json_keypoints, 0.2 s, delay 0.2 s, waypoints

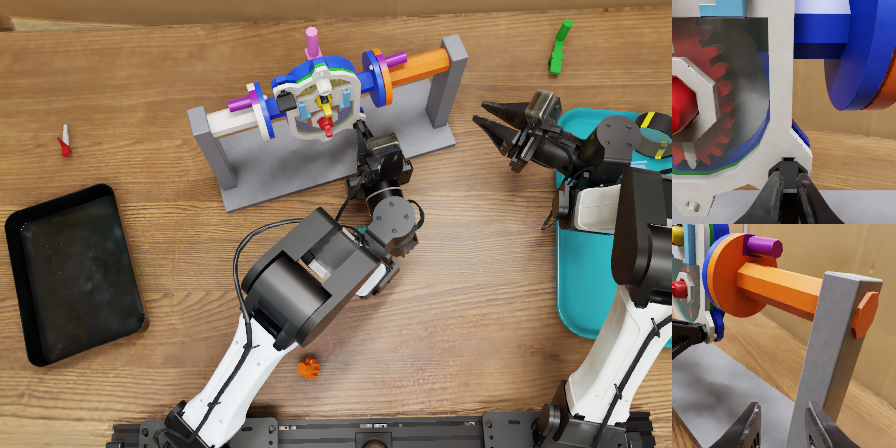R 463 -173 151, 52 85 1, 84 -52 16, 23. L 451 10 121, 96 27 6, 27 -96 0, 8. Camera 30 42 908, 33 2 -94, -2 -100 -2
{"right": {"points": [400.6, -275.8, 149.2, 445.1, -162.2, 147.3, 481.6, -184.7, 154.4]}, "left": {"points": [335.5, -22.3, 114.1, 454.7, -3.9, 120.8, 447.2, 23.4, 120.7]}}

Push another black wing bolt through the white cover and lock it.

{"right": {"points": [400.3, -275.7, 148.9, 444.9, -162.3, 146.7, 481.3, -184.7, 153.3]}, "left": {"points": [343.8, -18.2, 116.4, 461.5, 6.4, 123.6, 455.7, 25.5, 123.7]}}
